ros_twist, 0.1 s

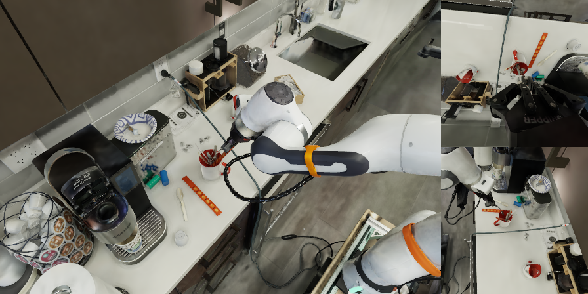R 578 88 261, 42 3 -91, -11 99 -1, 13. Camera 187 525 999, 43 -44 -79, -72 -69 -1

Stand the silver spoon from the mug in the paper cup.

twist: {linear: {x: -0.032, y: 0.180, z: 0.062}, angular: {x: -0.01, y: 0.31, z: 0.01}}
gripper: {position: 0.000}
